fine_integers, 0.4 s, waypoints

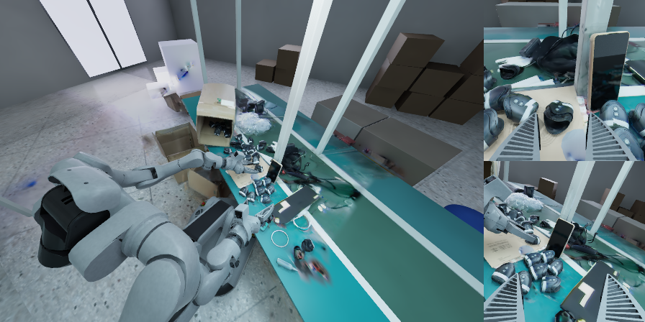R 356 -255 186, 92 1 -40, 14 -94 31, 119. L 636 -94 71, 66 -53 -53, -62 -79 2, 72. Camera -2 -358 871, 59 33 -73, 50 -87 1
35592,-25533,18552,24451,4267,16104,11868,63637,-9381,7122,23607,-8069,12941,7173

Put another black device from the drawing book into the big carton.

35592,-25533,18552,24451,4267,16104,11867,66408,-10919,3909,23386,-8425,12918,6799
